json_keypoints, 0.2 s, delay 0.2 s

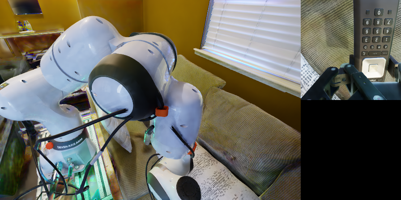R 274 -365 143, 0 0 -100, -89 46 1, 53. Camera 100 -475 919, 37 72 -59, 89 -46 0
{"arm": {"points": [275.1, -365.0, 263.4, 307.0, -381.8, 143.2, 242.0, -347.9, 143.6]}}

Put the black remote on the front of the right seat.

{"arm": {"points": [253.7, -394.9, 212.0, 267.2, -402.4, 91.9, 238.8, -386.6, 92.1]}}
